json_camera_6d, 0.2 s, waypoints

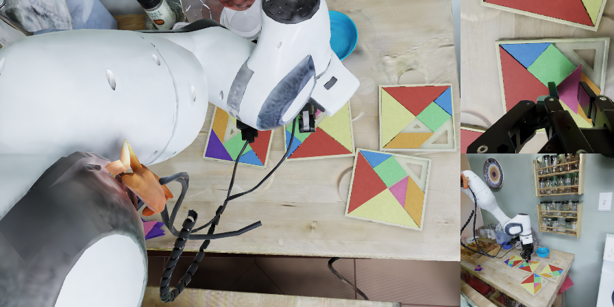R 144 -74 862, 22 30 93, 2 -95 31, 28. Camera 856, -23 -29 -93
{"arm": {"position": [0.144, -0.074, 0.862], "rotation": [-0.976, 0.048, 0.214, 0.020, -0.952, 0.306], "gripper": 0.028}}

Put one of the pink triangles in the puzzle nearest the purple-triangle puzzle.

{"arm": {"position": [0.159, -0.077, 0.873], "rotation": [-0.972, 0.085, 0.217, -0.015, -0.952, 0.304], "gripper": 0.018}}
